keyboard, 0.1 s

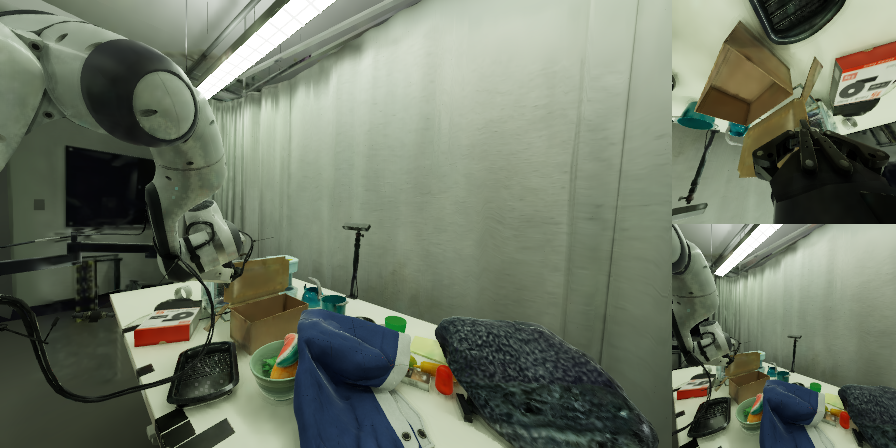R -375 253 811, -8 78 62, -100 -6 -5, 0. Camera 456, 0 4 100, 100 -3 0

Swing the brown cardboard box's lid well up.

> x1
